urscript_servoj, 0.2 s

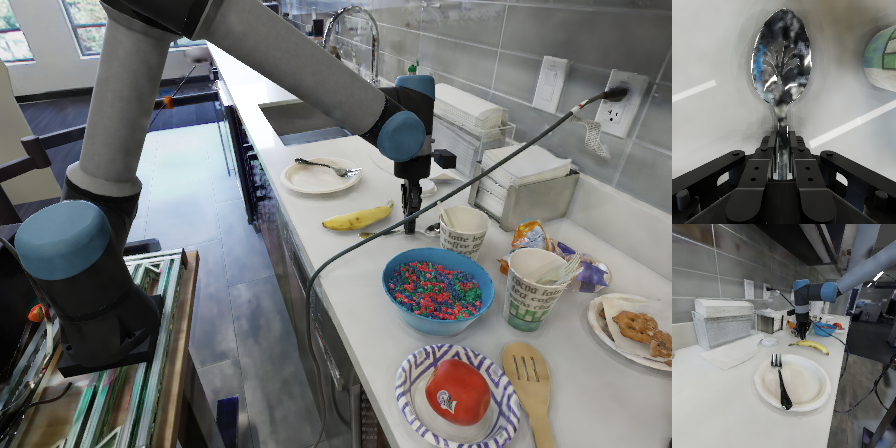R joints -177 -61 98 -123 -104 18, 592 109 24, -7 -24 -97, -24 -94 25, 9. Camera 308 -531 490, 15 82 -55, 98 -21 -4
servoj([-3.0869, -1.0651, 1.7172, -2.1434, -1.8074, 0.3127])
rq_move(228)

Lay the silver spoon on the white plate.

servoj([-3.0853, -1.0814, 1.7172, -2.1370, -1.8071, 0.2844])
rq_move(254)
